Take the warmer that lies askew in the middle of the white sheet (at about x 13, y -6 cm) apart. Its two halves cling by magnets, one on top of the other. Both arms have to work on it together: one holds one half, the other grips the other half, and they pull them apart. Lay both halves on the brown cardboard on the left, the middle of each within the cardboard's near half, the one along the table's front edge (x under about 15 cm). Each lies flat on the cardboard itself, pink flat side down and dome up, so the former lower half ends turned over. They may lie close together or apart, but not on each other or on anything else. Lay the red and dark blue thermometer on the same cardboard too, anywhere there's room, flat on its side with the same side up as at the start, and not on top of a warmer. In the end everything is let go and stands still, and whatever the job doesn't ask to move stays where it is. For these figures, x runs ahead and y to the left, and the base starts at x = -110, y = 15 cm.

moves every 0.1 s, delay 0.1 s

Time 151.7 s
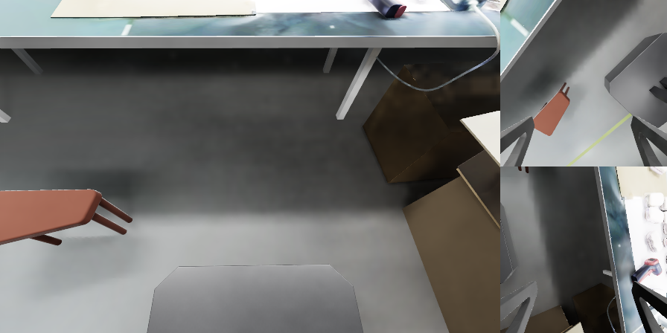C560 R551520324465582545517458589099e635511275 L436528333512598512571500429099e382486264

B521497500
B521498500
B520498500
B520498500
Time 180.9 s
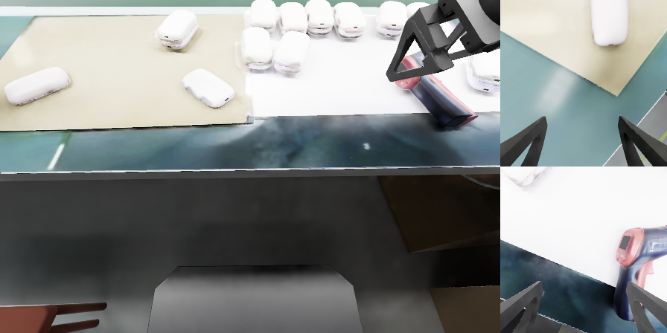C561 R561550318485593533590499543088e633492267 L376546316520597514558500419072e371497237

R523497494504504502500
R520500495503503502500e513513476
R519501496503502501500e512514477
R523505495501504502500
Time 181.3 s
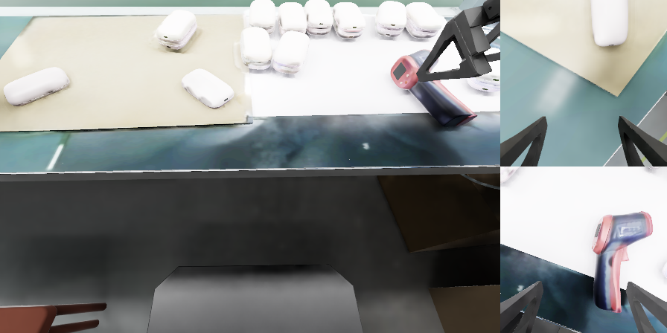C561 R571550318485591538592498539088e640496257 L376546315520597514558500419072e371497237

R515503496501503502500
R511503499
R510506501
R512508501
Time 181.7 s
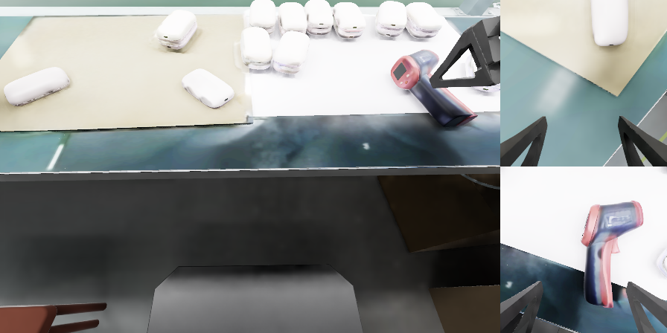C561 R575552317485591539593499538088e643499251 L376546315520597514558500419072e371497237

R512506501
R511507499
R511507500
R511507499
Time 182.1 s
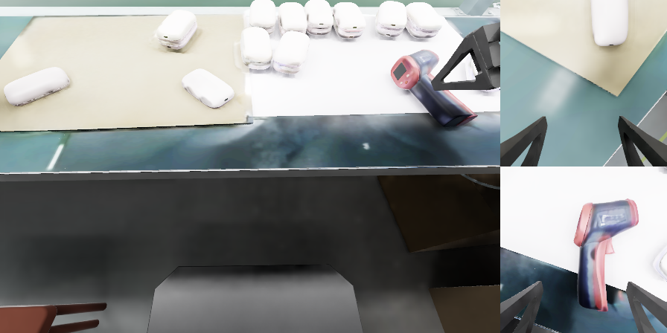C561 R578554318484590540593499538088e643500250 L376546315520597514558500419072e371497237

R510506499
R508504499
R506502499
R505501499
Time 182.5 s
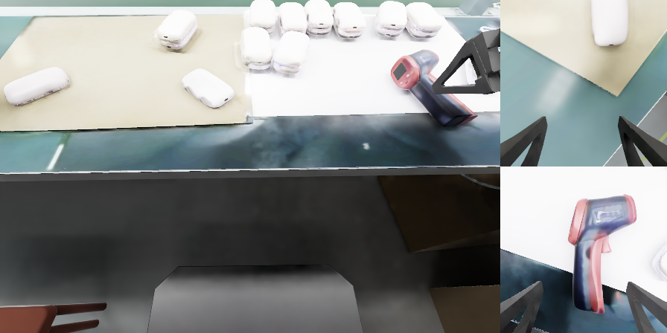C561 R579555318485591539593500537088e644501249 L376546315520597514558500419072e371497237

R505501498
R504501498
R505501498
R503501499
hold
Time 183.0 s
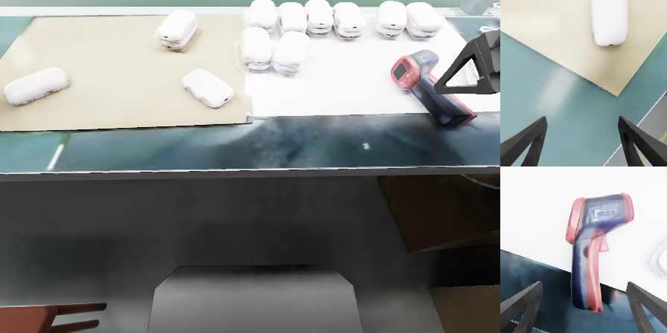C561 R580555318485591540593500536088e644501248 L376546315520597514558500419072e371497237

hold
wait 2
R499506503
R498513506
R497518506
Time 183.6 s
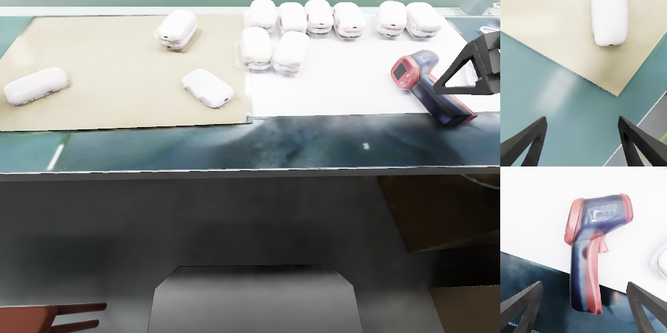C561 R580557318484590540593500536088e644501248 L376546315520597514558500419072e371497237

R496516507
R494510506
R493507506
R493507506
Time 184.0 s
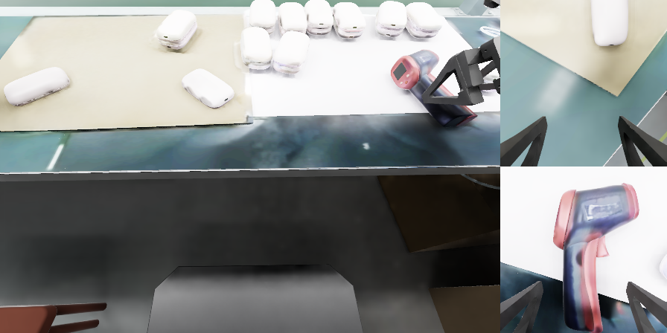C561 R581562320485590540594501534088e644502250 L376546315520597514558500419072e371497237

R493508505
R493507504
R494506505
R494506505
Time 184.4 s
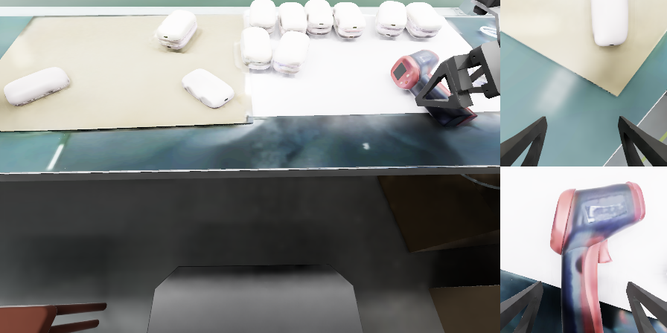C561 R580565321485590540594501534088e643503252 L376546315520597514558500419072e371497237

R493506505
R493504503
R494501503
R494500502
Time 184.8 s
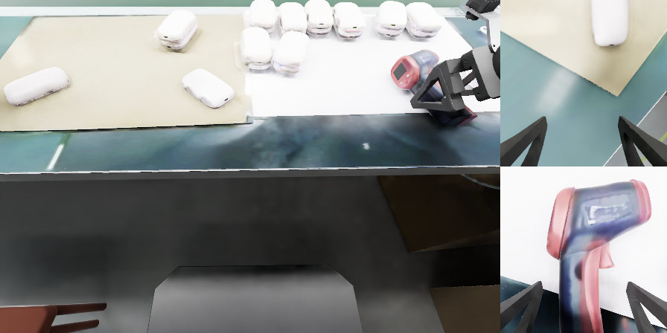C561 R580567322485590540594501534088e642503254 L376546315520597514558500419072e371497237

R494500502
R494500502
R494500502
R495500502
R498500501
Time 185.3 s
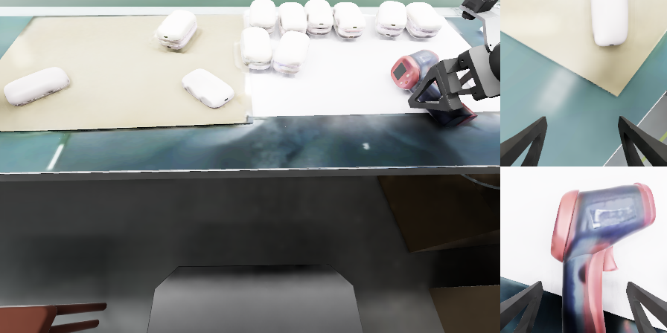C561 R579567322485591540593500535088e642503255 L376546315520597514558500419072e371497237

hold
hold
hold
R500500500500500500460
R500500500500500500460
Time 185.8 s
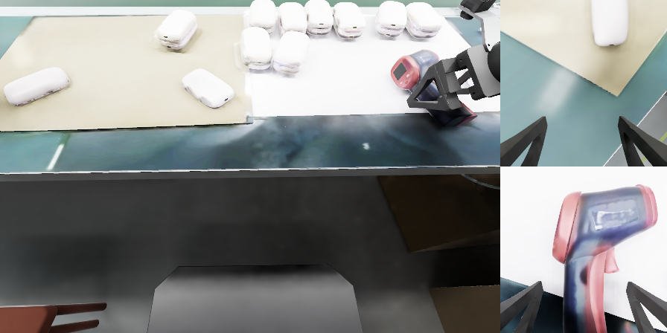C561 R579567322485591540593500536081e642503255 L376546315520597514558500419072e371497237

R500500500500500500460
R500500500500500500460
R500500500500500500460
R499500500500500500460
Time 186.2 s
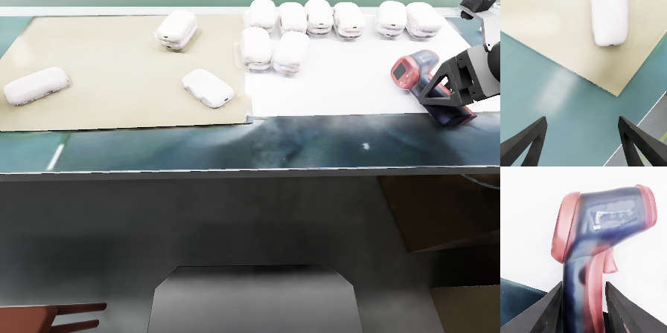C561 R579567322485591540593500535043e642503255 L376546315520597514558500419072e371497237

R499500500500500500460
R499489500
R499479500
R496467501
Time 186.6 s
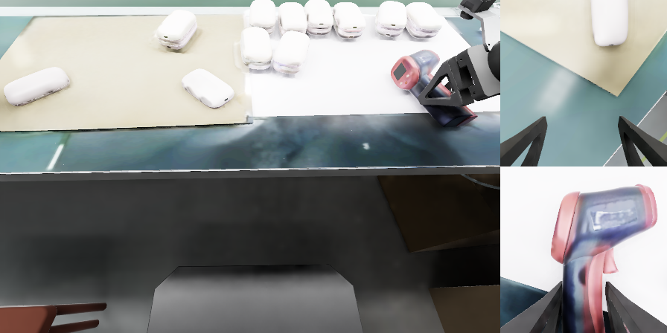C561 R579566322486591538593500536043e642503255 L376546315520597514558500419072e371497237

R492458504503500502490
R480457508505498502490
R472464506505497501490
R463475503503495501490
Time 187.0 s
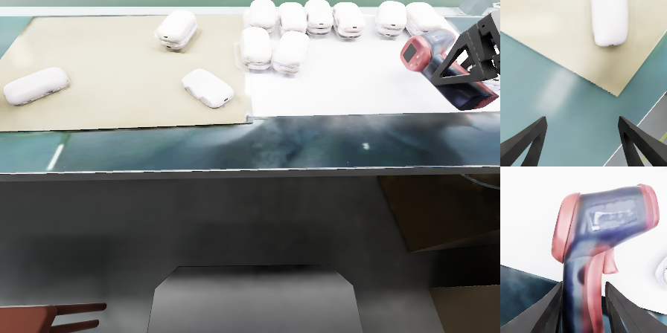C561 R576556323486592538594500534034e640499256 L376546315520597514558500419072e371497237

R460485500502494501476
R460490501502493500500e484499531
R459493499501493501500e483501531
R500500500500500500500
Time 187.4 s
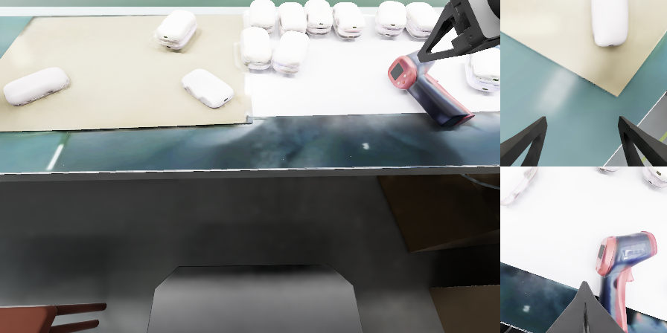C561 R562550325484591539592499539000e635496266 L376546315520597514558500419072e371497237

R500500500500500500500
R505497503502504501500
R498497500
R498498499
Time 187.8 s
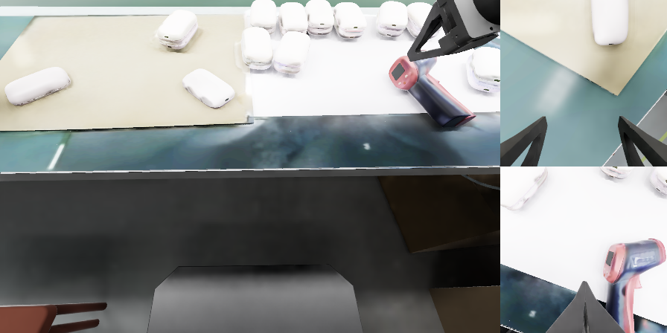C561 R560550325484590540592499540000e633497269 L376546315520597514558500419072e371497237

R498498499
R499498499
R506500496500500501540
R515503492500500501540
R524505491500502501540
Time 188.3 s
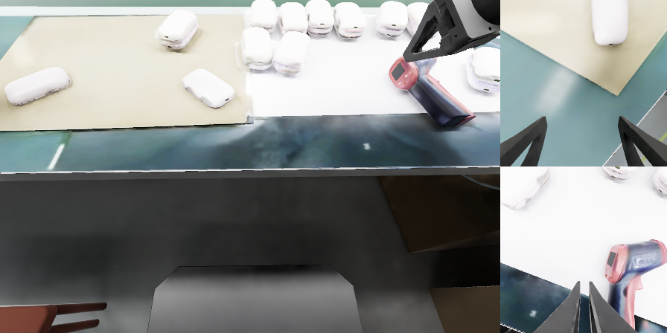C561 R560550325483590539591499541019e634497269 L376546315520597514558500419072e371497237

R530507489500505501540
R529509488499504500540
R527509487499502500532
R528510489499503501516
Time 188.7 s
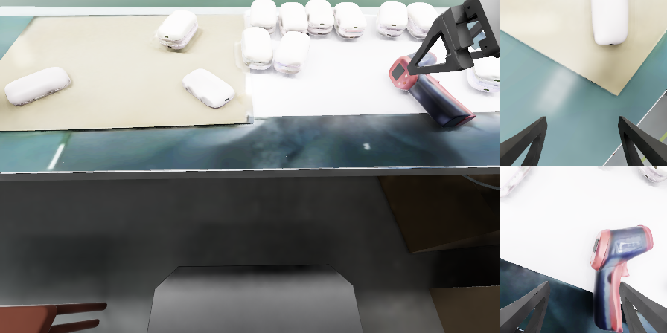C561 R569552322483590540592500539078e639499260 L376546315520597514558500419072e371497237

R528511489499504501505
R521517494499503500500
R515521500
R509517500
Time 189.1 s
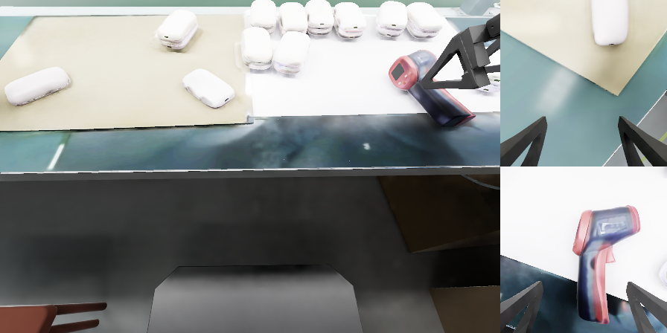C561 R576556320483590540592500539087e643502253 L376546315520597514558500419072e371497237

R509514502499503500500
R506511505
R505514503
R505511503
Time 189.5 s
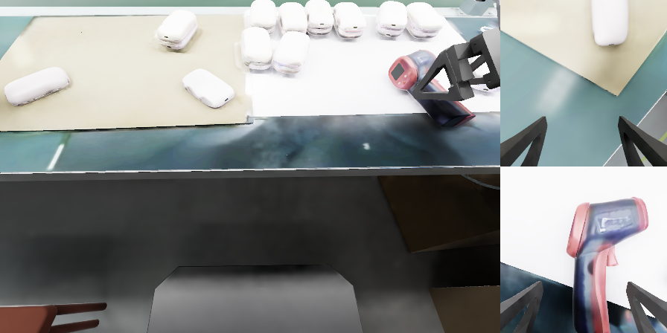C561 R577561321483590540593501538087e643503254 L376546315520597514558500419072e371497237

R503508503e500507502
R502508503e500507503
R500506504
R500503506
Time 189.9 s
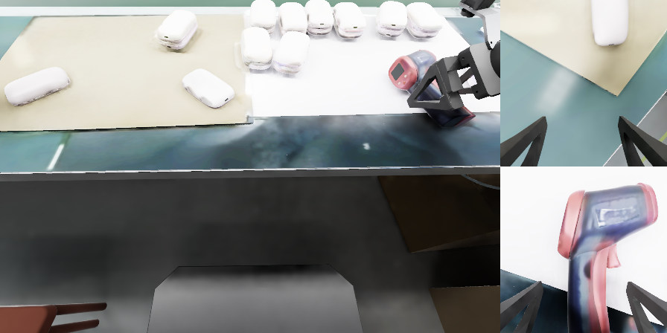C561 R577565321484591538593501537087e642505255 L376546315520597514558500419072e371497237

R500505506
R501503504
R502502502
R503500502
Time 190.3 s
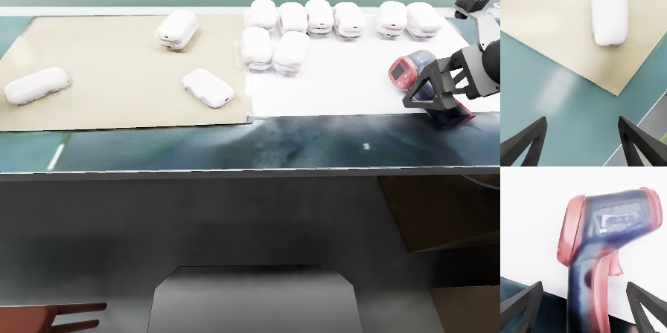C561 R577567322483591539593501537087e642506256 L376546315520597514558500419072e371497237

R502500501
R502500501
R502500501
R502500501
R502500501
hold
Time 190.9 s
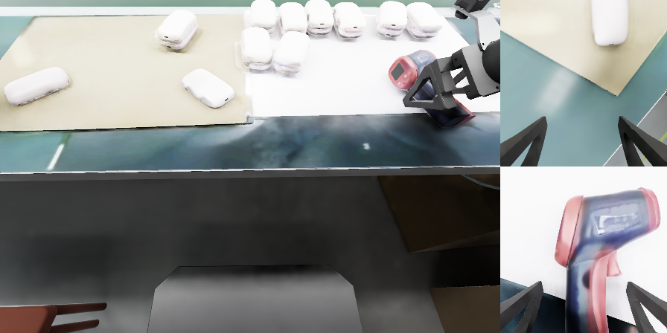C561 R577567323484591539593501537087e642506256 L376546315520597514558500419072e371497237

hold
hold
R501501500500500500485
R501502500500500500485
R501502500500500500460
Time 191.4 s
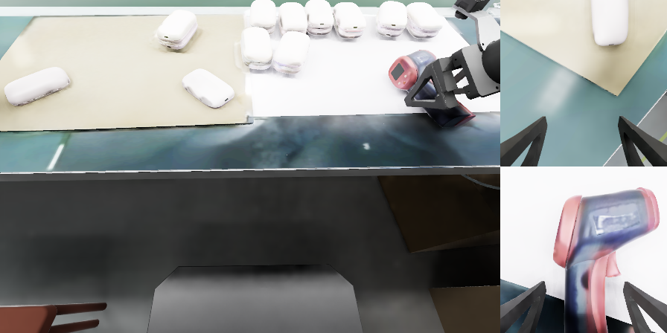C561 R577567323484591539593501536076e642506256 L376546315520597514558500419072e371497237

R501501500500500500460
R500500500500500500460
R500501499500500500460
R500501499500500500460
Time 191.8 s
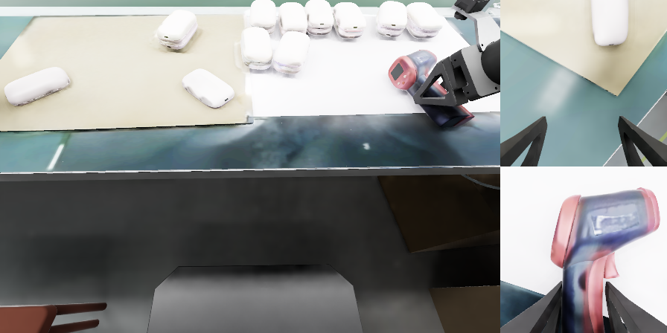C561 R577567323484591539593501536043e642506256 L376546315520597514558500419072e371497237

R500501499500500500460
R500491499
R500482499
R496470501
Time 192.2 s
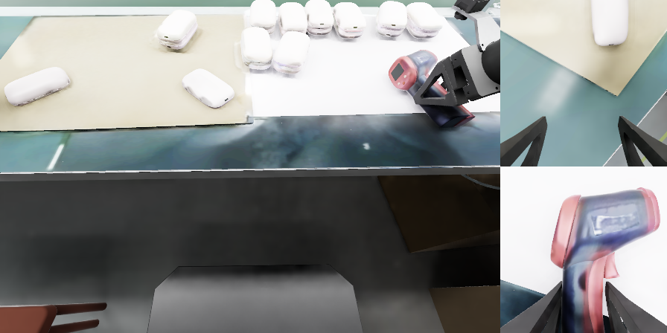C561 R578567322485591538593501536043e642505256 L376546315520597514558500419072e371497237

R492459504
R483457506504499501490
R472463505503497501490
R460475504503493501490
